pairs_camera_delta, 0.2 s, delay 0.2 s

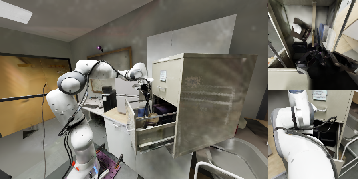R 127 101 765, 25 92 29, -27 -22 94, 21. Camera 686, -4 -97 -23

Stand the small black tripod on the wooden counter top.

position x=-19 y=-112 z=-26 rotation rx=-0.1 ry=-0.3 rz=+0.0 grip=-21
